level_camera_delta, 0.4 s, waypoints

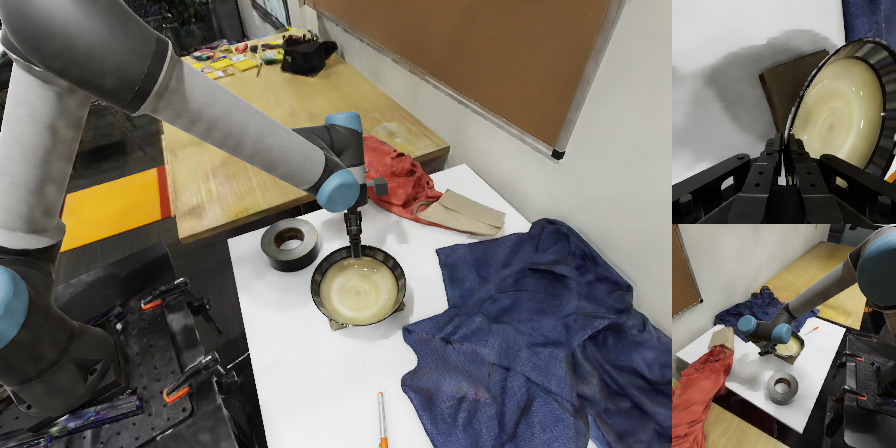R -16 631 532, 2 87 -50, 3 -50 -87, 5. Camera 711, -7 71 70, 100 10 0

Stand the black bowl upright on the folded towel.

R500503501500500500495
